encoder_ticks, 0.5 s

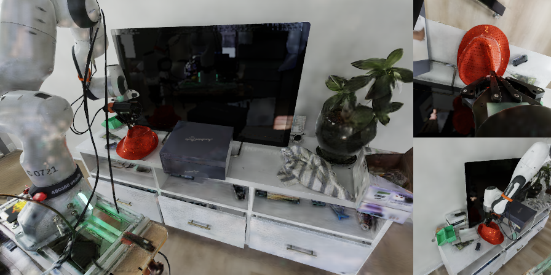R joints 15 31 14 -124 -17 155 16, 479 277 129, -1 1 -100, -43 90 1, 2. Camera -167 -636 695, 71 45 -54, 50 -86 -6
2215,2406,2203,643,1855,3815,2234,2

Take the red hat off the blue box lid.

2234,2443,2185,666,1836,3827,2248,42
